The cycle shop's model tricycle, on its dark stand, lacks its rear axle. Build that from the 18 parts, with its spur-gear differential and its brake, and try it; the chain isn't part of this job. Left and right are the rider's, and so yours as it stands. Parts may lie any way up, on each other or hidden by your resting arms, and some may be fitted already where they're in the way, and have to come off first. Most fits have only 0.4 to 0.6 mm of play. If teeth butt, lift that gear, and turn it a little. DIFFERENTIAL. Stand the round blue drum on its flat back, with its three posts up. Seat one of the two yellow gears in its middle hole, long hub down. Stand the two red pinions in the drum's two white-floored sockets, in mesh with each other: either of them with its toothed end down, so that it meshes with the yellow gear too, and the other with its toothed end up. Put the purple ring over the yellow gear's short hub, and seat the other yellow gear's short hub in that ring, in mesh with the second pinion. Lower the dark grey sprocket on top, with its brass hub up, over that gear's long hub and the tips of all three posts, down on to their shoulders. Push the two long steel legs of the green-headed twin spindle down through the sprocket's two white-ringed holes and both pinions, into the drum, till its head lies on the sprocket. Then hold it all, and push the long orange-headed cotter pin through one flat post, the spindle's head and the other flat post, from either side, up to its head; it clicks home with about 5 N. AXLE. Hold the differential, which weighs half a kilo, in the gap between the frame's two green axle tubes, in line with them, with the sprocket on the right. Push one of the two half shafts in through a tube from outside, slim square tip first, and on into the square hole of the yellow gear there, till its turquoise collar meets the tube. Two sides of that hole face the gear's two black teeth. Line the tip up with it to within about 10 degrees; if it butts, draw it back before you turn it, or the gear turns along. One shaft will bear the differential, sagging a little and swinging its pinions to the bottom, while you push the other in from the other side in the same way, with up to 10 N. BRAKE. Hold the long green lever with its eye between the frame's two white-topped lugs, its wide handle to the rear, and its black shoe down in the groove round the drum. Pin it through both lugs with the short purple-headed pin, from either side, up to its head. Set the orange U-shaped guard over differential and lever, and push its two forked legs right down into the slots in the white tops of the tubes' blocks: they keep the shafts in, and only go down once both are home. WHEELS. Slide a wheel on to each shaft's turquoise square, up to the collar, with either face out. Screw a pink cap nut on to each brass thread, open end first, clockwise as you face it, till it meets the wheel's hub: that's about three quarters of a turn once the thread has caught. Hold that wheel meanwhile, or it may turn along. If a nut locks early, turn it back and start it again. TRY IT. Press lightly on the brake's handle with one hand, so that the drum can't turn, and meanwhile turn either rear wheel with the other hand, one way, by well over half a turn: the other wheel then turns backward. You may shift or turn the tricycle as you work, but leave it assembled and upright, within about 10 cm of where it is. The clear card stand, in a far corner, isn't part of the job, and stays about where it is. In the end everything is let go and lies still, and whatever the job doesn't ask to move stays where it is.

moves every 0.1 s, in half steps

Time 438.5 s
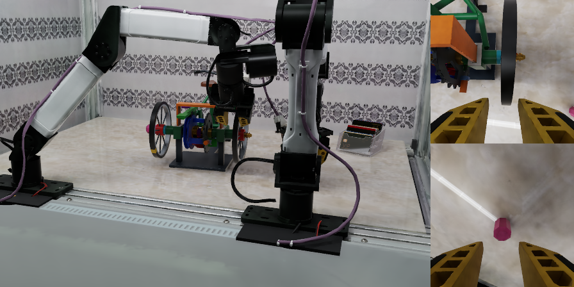C515 R552585513499600499593501538038 L513564536509583555597504478028

R501512508506512498500 L511510526499502492500
R501512508504506499500 L514488521501502489500
R500518506 L511480519501502489500
R499520504 L508480516499502492500
